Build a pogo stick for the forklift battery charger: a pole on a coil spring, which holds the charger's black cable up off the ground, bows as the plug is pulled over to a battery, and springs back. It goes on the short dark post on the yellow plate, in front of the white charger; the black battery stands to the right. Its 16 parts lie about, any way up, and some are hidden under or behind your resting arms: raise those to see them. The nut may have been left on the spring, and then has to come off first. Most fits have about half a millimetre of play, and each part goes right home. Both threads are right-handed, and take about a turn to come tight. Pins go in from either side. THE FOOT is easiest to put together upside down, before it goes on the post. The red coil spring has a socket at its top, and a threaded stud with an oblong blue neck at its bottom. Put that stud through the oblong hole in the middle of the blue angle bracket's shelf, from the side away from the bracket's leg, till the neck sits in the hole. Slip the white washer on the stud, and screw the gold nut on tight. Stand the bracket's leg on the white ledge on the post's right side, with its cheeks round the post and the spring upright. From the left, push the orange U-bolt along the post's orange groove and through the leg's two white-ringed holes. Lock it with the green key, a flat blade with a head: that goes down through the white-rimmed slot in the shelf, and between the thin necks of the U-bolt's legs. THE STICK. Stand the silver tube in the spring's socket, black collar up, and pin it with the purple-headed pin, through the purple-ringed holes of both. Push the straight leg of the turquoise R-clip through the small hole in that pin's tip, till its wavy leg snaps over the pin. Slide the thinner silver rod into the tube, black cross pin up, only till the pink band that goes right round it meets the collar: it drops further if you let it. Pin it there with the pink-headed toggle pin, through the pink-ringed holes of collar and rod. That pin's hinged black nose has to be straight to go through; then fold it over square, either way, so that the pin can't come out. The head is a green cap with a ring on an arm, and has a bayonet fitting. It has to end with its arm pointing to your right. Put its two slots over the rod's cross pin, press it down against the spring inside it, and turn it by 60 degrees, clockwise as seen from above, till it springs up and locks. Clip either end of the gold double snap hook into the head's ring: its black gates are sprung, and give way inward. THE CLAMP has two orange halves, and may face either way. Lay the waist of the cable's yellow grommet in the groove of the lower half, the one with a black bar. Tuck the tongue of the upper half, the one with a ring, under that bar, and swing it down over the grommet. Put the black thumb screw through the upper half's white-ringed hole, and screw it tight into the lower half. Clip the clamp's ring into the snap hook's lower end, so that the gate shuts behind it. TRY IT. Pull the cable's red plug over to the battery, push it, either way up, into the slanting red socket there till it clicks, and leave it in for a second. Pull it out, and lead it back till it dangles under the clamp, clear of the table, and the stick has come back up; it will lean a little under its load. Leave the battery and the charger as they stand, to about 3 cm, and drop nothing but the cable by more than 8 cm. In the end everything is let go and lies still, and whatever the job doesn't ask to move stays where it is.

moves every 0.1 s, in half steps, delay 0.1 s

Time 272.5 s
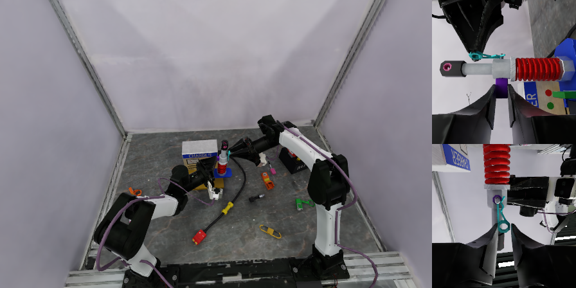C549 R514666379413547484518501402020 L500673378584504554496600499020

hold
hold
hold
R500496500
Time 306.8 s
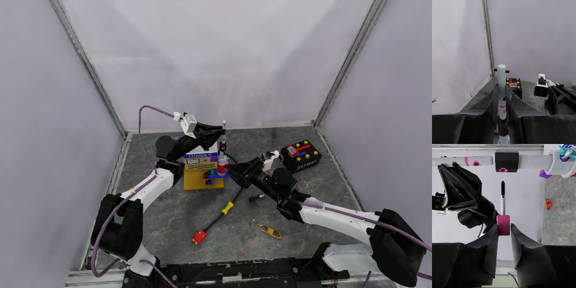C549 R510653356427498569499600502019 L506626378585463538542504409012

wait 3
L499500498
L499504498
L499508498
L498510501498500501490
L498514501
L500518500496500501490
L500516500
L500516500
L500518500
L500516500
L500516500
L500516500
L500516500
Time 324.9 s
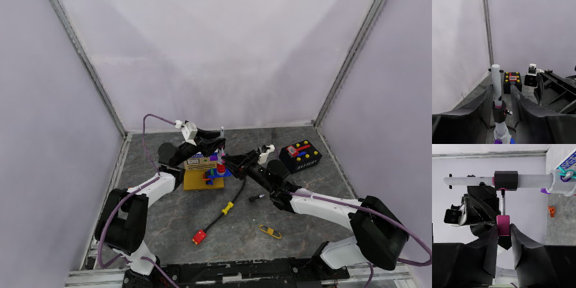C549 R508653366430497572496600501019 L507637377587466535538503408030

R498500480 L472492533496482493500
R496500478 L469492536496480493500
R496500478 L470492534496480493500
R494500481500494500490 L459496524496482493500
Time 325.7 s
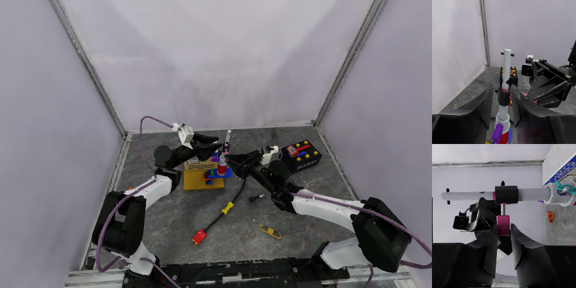C549 R510653367434497575496600501019 L502640376588469536538500408031

R493500490500494500490 L479570506492510521508
R493500490 L500582508490510522508
R493498490 L515590515488510524506
R493500492 L514580519490506517500
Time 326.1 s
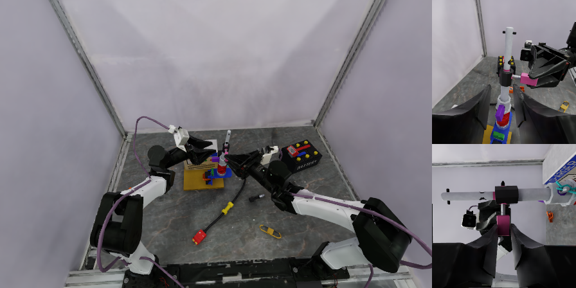C549 R510653367433497575496600501019 L497648375592478532533500406037

R493500492 L522570525492502515500
R494500493 L529554527496498509500
R494500493 L533544528498498507500
R496500493 L534536530500496506500
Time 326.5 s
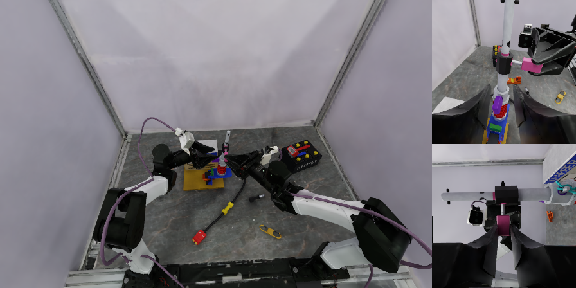C549 R510653366433497574496600501019 L499657375595486529529497404038

R496500495 L526528534501494504500
R496500495 L521516536505492503500
R497500497 L519504538507490502500
L520496540509490502500
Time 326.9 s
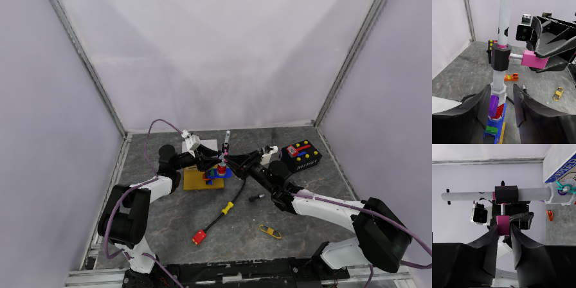C549 R510653366432497574497600501019 L503662375596489526526495404038

L522492539508490500500
L522494539506490500500
L515498539506488500500
L511498537506488500500
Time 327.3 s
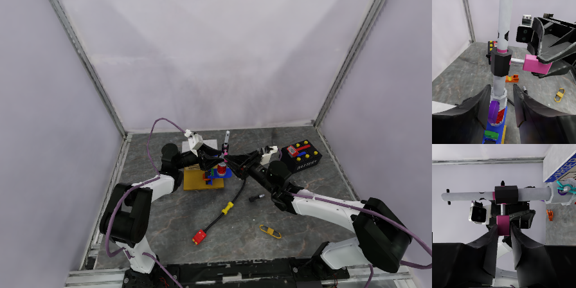C549 R510653366432497573497600501019 L505662376596489526526496403038

L506496536506488500500
L506496534506488500500
L506496534506490500500
L508494533506490500500
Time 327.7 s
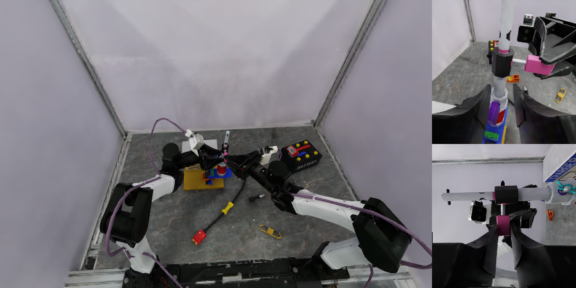C549 R510653366432497573497600501019 L506662376596490527527496404038

L506496527506492498500
L503500518502494499500
L500500508
L498498507
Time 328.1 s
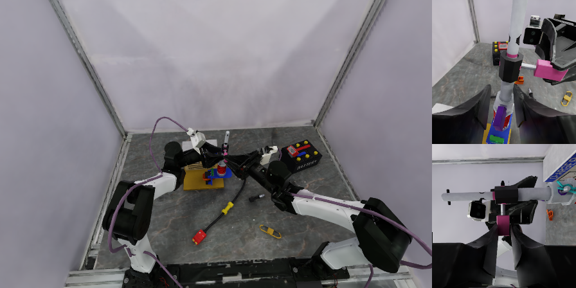C549 R509653366432497573497600501019 L507662379595489529529497404038

L498496507
L498496507
L498496507
L497496505
L497496505
L497496505
L497496505
L497496505
L499496504
L499498502
L499496502
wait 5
R499500504 L501498502502498499486
R499500511 L501498502502498499486
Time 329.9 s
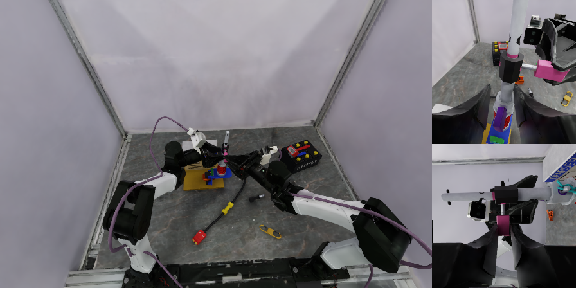C549 R510653366432497573496600501019 L507662380595489529529497404038

R496500516 L499498502502498499489
R492498517 L492498507
R492498521 L492498507
R493498525 L493498506
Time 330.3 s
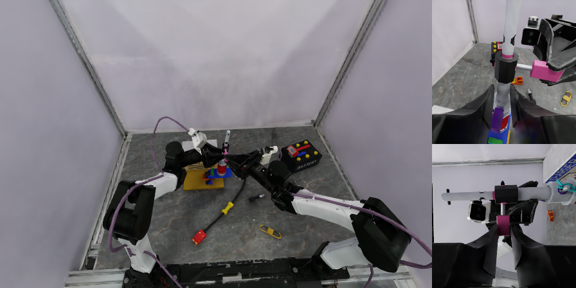C549 R510653366432497574495600500019 L508662379595489529529497404026

R495498533 L496498501
R504498549503508497490 L505504488501506502500
R508500558503512497490 L509506481499510502500
R511500561503514497490 L509506481499512502500
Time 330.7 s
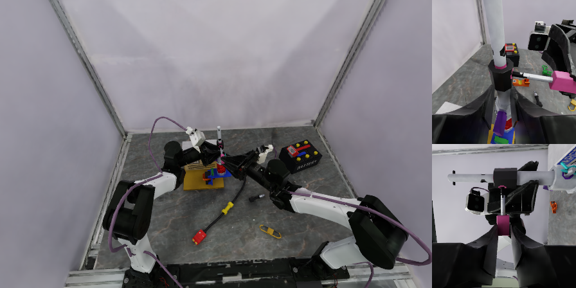C549 R506653364426496567494600499019 L506661382593488535535499406026

R517498566503518497490 L509508481498512501500
R520500569503520495490 L509506481498510501500
R521500573503522495490 L510506483498510501500
R522500577503524495490 L508506483496508501500
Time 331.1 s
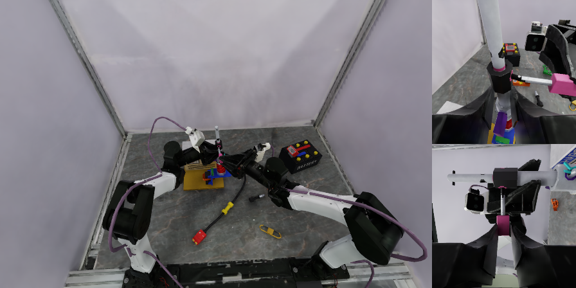C549 R505653365423496564494600499019 L505661383593488535535499406026

R521500579503524495490 L510506483496510501500
R524500583503526495490 L511506482498510501500
R525500580503528495490 L513506482498510501500
R527500580503530495490 L513506482498510501500
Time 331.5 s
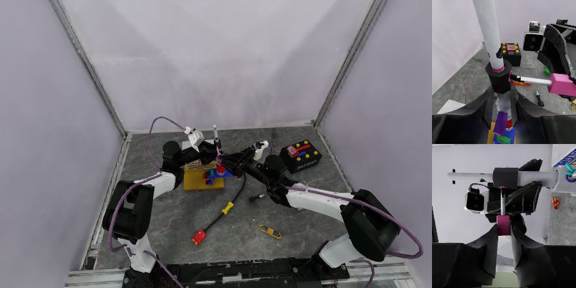C549 R504653366421496561494600499019 L504661383593488536536498407026

R529500577501530498490 L513504482499510502500
R530500577501532498490 L513504482499510502500
R530500577503532497490 L513504482499510502500
R530500577503532495490 L511504482499508502500
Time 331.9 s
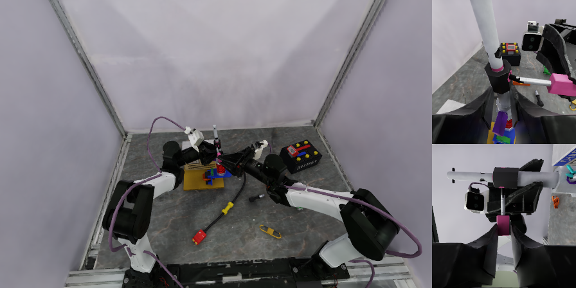C549 R503653366420496560494600499019 L504661383593488535535498406026

R531500578503532495490 L512504484498508501500
R531500578503534495490 L512504484498508501500
R531500578503534495490 L511502487498506501500
R531500578503534495490 L511502487498506501500
